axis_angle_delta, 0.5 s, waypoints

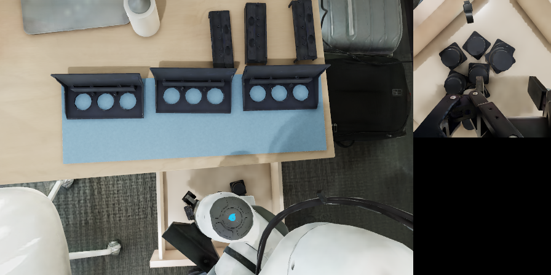R 393 204 -101, -9 13 -99, 80 60 0, 57. Camera 525 199 793, 6 -6 -100, -24 -97 4

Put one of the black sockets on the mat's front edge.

position: 0.1 0.9 -0.9; rotation: 0.36 0.31 -0.88 2.1; gripper: 5.7
